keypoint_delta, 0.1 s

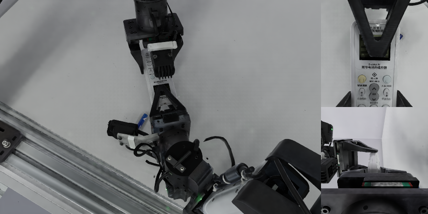R 8 610 354, -19 3 98, 3 100 -2, 22. L -6 605 422, 6 94 -34, -98 -1 -20, 50. Camera 703, 1 88 47, 100 -1 0

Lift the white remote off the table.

R500497500500520499499476501 L500500500514500503486500497
